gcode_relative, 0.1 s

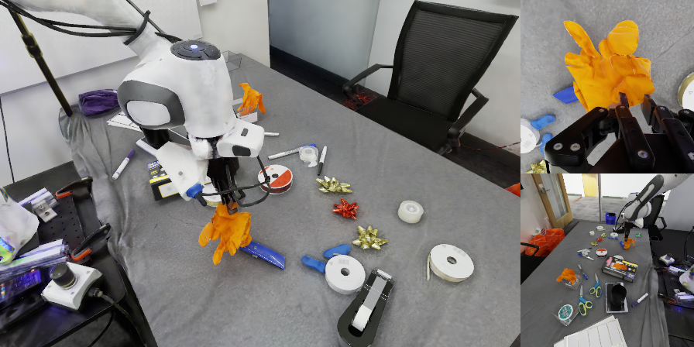R 454 -306 126, 2 0 -100, 5 100 0, 23. Camera 281 -727 624, 39 63 -68, 82 -57 -6

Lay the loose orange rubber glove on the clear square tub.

G91 G1 X2.3 Y3.0 Z11.2 A0.0 B0.0 C0.0 S0.0
